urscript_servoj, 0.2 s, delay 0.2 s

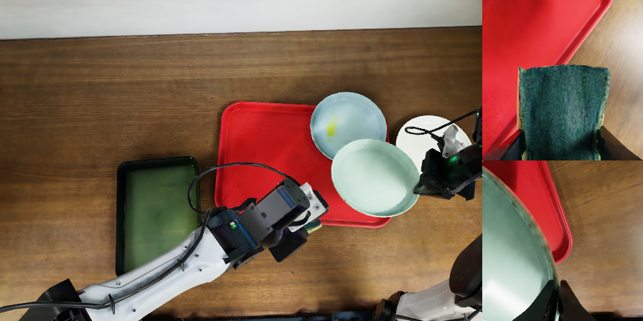R joints -27 99 76 -77 -12 -2, 261 -338 123, -5 27 -96, -42 -88 -22, 4. L joints -57 85 56 -27 6 0, 193 -76 133, 21 -53 -83, -85 -51 11, 39. Camera 36 37 898, 36 -2 -93, -4 -100 0
servoj([-0.4777, 1.7274, 1.3230, -1.3404, -0.2181, -0.0313]) # right
rq_move(244) # right
servoj([-0.9866, 1.4866, 0.9812, -0.4652, 0.1127, 0.0005]) # left
rq_move(148) # left

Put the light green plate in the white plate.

servoj([-0.6076, 1.8463, 1.4819, -1.3250, -0.2409, -0.0892]) # right
rq_move(255) # right
rq_move(178) # left
